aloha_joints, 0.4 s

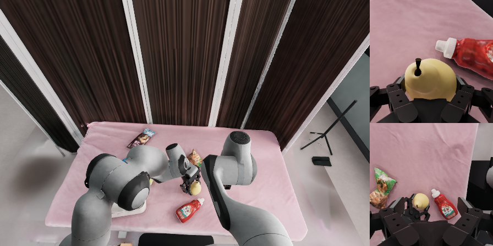R joints -1 -42 -1 -155 0 114 44, 329 -254 302, 1 1 -100, -100 0 -1, 85. L joints -26 28 -10 -124 -45 139 87, 380 -134 37, -34 -40 -85, -77 64 0, 72. Camera -64 -67 1155, 65 0 -76, 1 -100 1
[-0.461, 0.481, -0.174, -2.166, -0.777, 2.430, 1.513, 0.84, -0.010, -0.726, -0.010, -2.697, 0.007, 1.981, 0.767, 1.00]

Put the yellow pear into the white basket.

[-0.459, 0.471, -0.172, -2.167, -0.774, 2.422, 1.509, 0.33, -0.010, -0.726, -0.010, -2.697, 0.007, 1.981, 0.767, 1.00]
